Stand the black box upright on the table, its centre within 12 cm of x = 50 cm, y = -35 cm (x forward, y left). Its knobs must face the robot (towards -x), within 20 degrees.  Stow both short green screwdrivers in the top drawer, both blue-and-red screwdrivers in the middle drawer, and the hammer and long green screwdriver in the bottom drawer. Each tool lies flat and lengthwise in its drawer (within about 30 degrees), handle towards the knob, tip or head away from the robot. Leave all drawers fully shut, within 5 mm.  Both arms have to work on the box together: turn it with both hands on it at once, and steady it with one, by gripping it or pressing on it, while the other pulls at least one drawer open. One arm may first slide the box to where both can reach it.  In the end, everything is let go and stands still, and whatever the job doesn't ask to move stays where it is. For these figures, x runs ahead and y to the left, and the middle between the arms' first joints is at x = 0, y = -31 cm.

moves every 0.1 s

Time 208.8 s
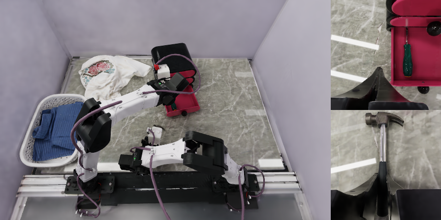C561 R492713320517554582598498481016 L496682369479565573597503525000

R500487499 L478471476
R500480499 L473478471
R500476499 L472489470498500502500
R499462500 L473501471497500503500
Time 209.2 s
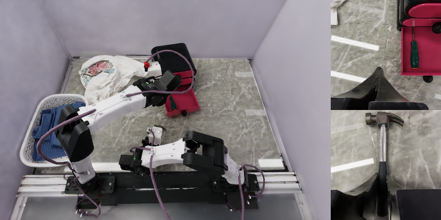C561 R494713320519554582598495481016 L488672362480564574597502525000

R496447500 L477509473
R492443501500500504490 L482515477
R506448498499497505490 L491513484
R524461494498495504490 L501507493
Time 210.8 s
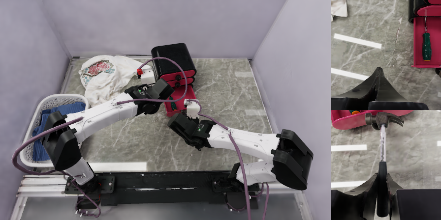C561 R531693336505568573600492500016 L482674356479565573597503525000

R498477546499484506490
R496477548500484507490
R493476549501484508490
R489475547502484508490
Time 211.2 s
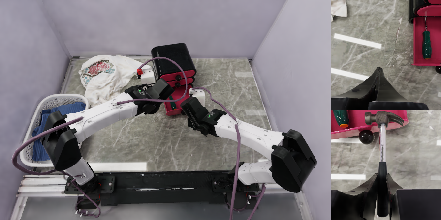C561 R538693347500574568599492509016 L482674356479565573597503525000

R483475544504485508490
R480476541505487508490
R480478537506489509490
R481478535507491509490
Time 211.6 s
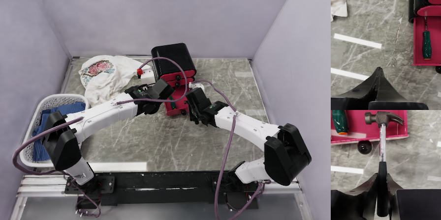C561 R539694353495577563598492517016 L482674356479565573597503525000

R482478534508492509490
R482477533509493509490
R481476533509494509490
R482476532509495509490
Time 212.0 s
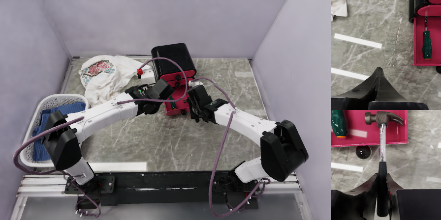C561 R539695356492578562598493521016 L482675356479565573597504525000

R483476532509495509490
R483476531509496509490
R483475528509496509490
R482474526510497509490
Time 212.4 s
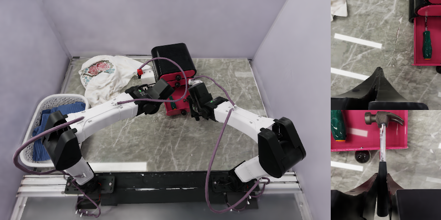C561 R539696358491579561597494523016 L482675356479565573597504525000

R482474525510497508490
R483474524510497508490
R483474524510498508490
R484476523510498508490
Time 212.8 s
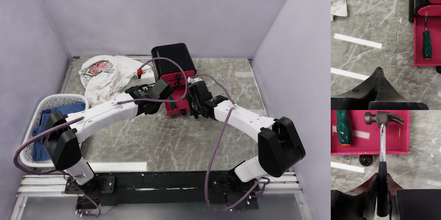C561 R537693361488577563597496524016 L482675356479565573597504525000

R488482517508499506490
R493490510505499504490
R498497504
hold
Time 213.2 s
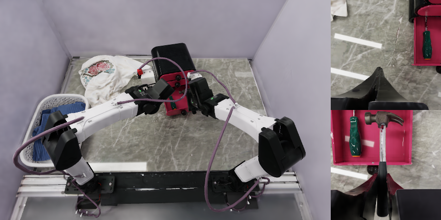C561 R535689364483572567597499525016 L482675356479565573597504525000

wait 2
R501501498
R501501498
R501501498
R501501498
R501501498
R501501498
R501501498
R501501498
R501501498
R501501498
hold
R501501498
hold
R503509502
R504516505498500499490
R503519508
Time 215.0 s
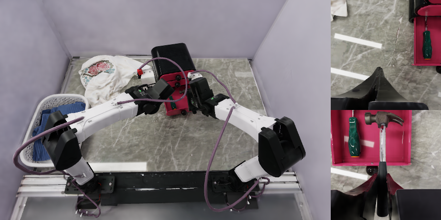C561 R535690364483572567597499525016 L482675356479565573597504525000

R501521511
R496520522
R491518534
R489513539
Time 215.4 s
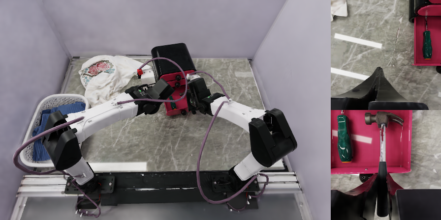C561 R536698369486576564597497524016 L482675356479565573597504525000

R485506548503499503490
R484501551504498503490
R485501546504498503490
R489501536504498502490
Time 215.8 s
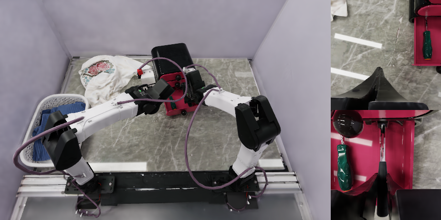C561 R532701381486575564597498524016 L482675356479565573597504525000

R492499523503499502490
R494499514506499503490
R494501512510499504490
R495507510516499506490
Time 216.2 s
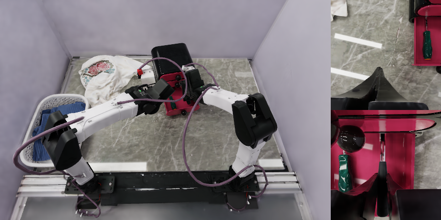C561 R531702384484572567597498525016 L482675356479565573597504525000

R497515506520499506490
R497514506521499506490
R495504510523500506490
R496498511518500504490
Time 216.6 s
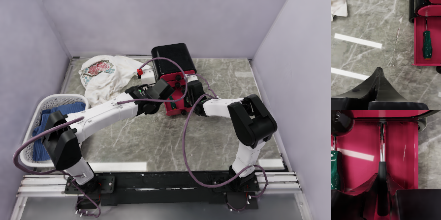C561 R533709383481562576597499525016 L482675356479565573597504525000

R495495512513500503490
R494492512510500503490
R494493509507500502490
R496496505505500501516
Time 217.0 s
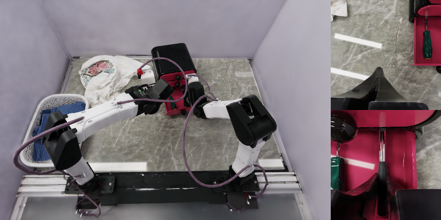C561 R532707385479555581597500525016 L482675356479565573597504525000

R497498503503500500516
R497498502502500500515
R499501499
R500492496 L514505497505502501500
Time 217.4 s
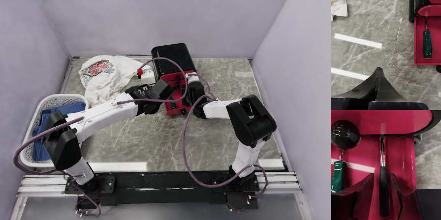C561 R532706386479552583597500524031 L482675356479565573597504525000

R500482494 L528510494510504502500
R500478493 L533512493512505502500
R500464491 L535520494513505502500
R500454490 L532523499515504500500
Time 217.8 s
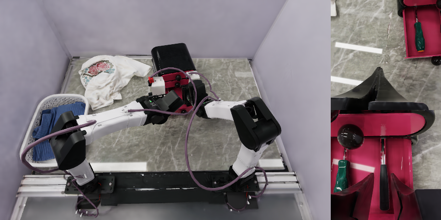C561 R532700385479552583597500525031 L491680352482559579598507518000

R501452488 L531524502516503499500
R508457490 L535527501517504499500
R515466491497500498500 L537526502518505499500
R521477492495500497500 L536524502518505498500
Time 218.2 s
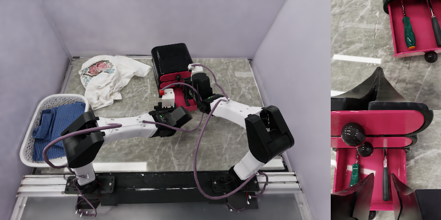C561 R533686384479549585597500525031 L500690351485548586599508513000

R527484493494500497500 L535525503518505497500
R530486495495499498500 L533522505518504496500
R528486496496498499500 L530519506517504496500
R521488495497497500500 L525513505515503496500
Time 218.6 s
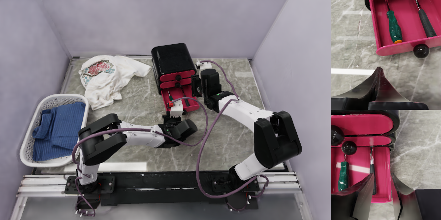C561 R542682384482551584598498522031 L509701351490537592599508507000

R514494494497497500500 L520508507513503496500
R510498494497496500500 L516504508511502495500
R509502494497497500500 L512503508510502496500
R509504494496497500500 L509504506508502496500
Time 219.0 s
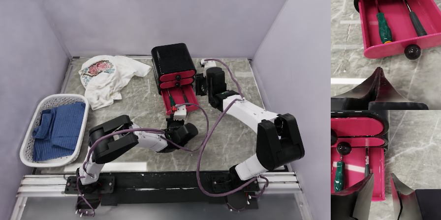C561 R546680385481550584597498523031 L513704353493529596600506505000

R508505493496498500500 L508504504507502497500
R507505492496497500500 L507503504506502497500
R507506491496497500500 L507503504505502497500
R508507491496498500500 L506505503505502498500
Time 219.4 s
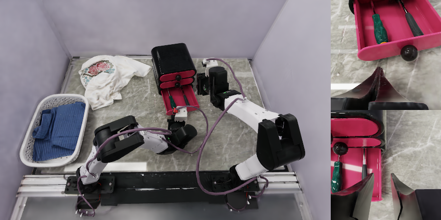C561 R547680385481551584597499523031 L515706354495525597600505504000

R507507490496498500500 L505504502504501498500
R504506491497498500500 L503503501503501498500
R502505491497498500500
R502504492497498500500 L501498500
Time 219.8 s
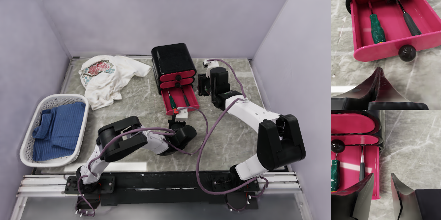C561 R549681385481551584597498523031 L516707355496523597600505503000

R501503492497498500500
R501503493497498500500
R502503493497499500500
R502505494
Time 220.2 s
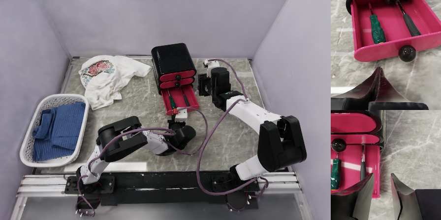C561 R549681384480551583597499524031 L516707355496522598600504503000

R501506495
R500505497
R500503499
hold
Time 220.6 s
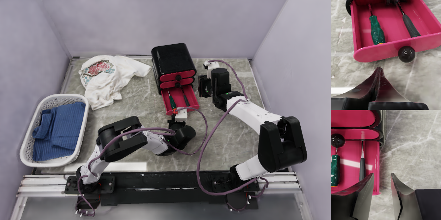C561 R549682383480554582597499525031 L516707355496521598600503503000

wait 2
L499503511500499501500
L498505523500497501500
L494504537
L493499548
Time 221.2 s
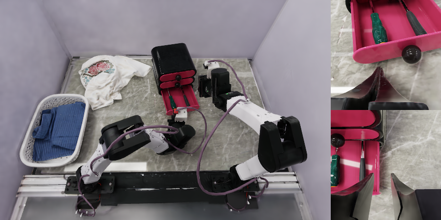C561 R549682382480554582597499525031 L514710359493522597600507505000

L496492542501500497500
L500489543501502496500
L502490544501503496500
L504491537501503496500
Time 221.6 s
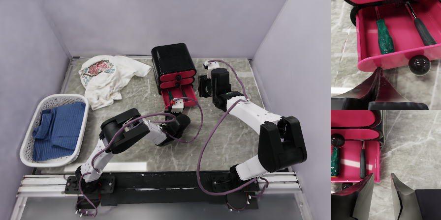C561 R549682382480554582597499525031 L510710370491522597599507507000

L501492542501503496500
L499491545501503496500
L502491539501503496500
L500490543501503496500
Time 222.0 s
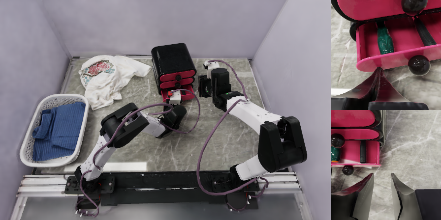C561 R549682382480554582597499525031 L508710380491523597599507508000

L499490545501503496500
L502491538501504497500
L499491543501503497500
L496492545501503498500
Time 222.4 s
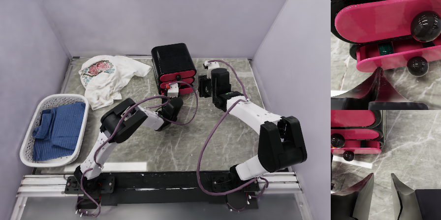C561 R549682382480554582597499525031 L506710390491522597600506508000

L500492538501504498500
L500493528500503498500
L502494517500503498500
L503493512500503498500
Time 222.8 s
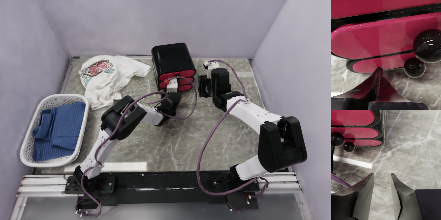C561 R549682382480554582597499525031 L505710395492523597600506507000

L503493511501502498500
L502492511501502498500
L502492510501502498500
L502492511501502497500
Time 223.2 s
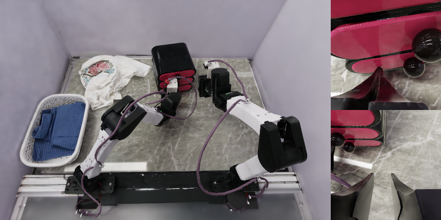C561 R549682383480553582597499525031 L505710395493523597600506506000

L502492511501502497500
L505493497501502497500
L509493482501501497500
L509493478501501497500
L510490467501500497500
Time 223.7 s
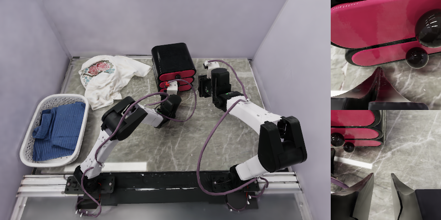C561 R549682383480553582597499525031 L505713391493525597599509505000

L516480461503500495500
L514473468504499494500
L512454473505499493517
L508439478505498493517
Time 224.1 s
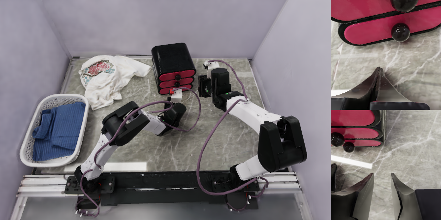C561 R549682383480553582597499525031 L510711381495525597599510502008

L504428477504497493532
L505423474503497494518
L505427471502497495529
L503435469500497498518
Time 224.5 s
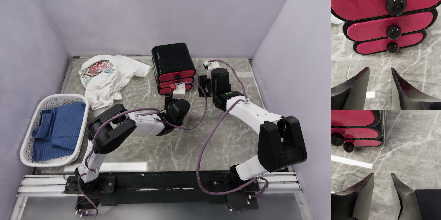C561 R549682383480553582597499525031 L512691374496521598600505503042

L500456478499497499513
L499470488
L498481496500498498500
L497487498500498498500
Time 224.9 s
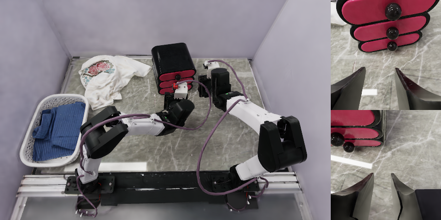C561 R549682383480553582597499525031 L513685370495523597600508503049

L499485499501498497500
L500483499502498496500
L501482500502498495500
L501483500503499495500
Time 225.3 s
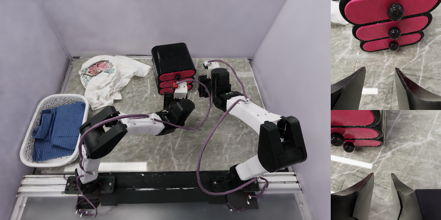C561 R549682383480553582597499525031 L512684370494523597600507505049

L502487500502500496500
L501494500
L502501500
L502503500
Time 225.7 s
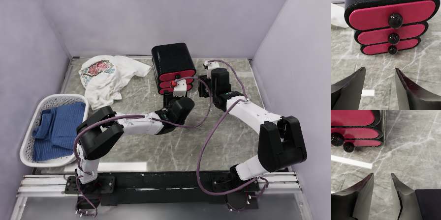C561 R549682383480553582597499525031 L512681370494522597600504506049

L502503500
L502503500
L502503500
L502503500
L502503500
L501503500
L501504500
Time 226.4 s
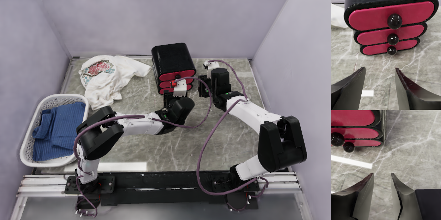C561 R549682383480553582597499525031 L512680370494521597600503506049

L501504500
L500504500
L500504500
L500504500
L500504499
L500504500
L500504500
L500504500
L500504500
L500503499
L500502500
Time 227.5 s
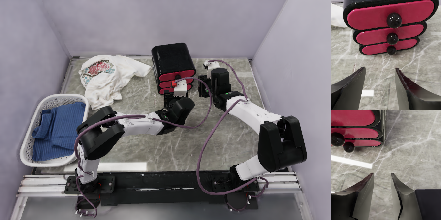C561 R549682383480553582597499525031 L512681370494522597600503505049

hold
hold
hold
hold
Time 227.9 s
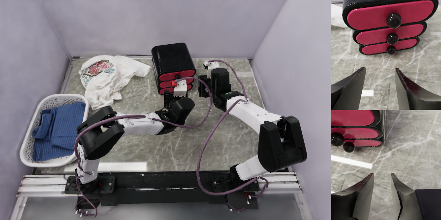C561 R549682383480553582597499525031 L513681370494522597600503505049

hold
hold
hold
hold
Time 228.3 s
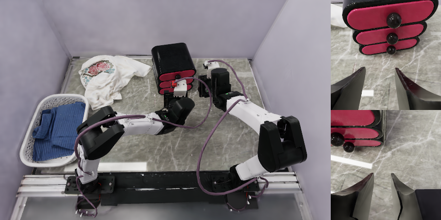C561 R549682383480553582597499525031 L513681370494522597600503505049

done
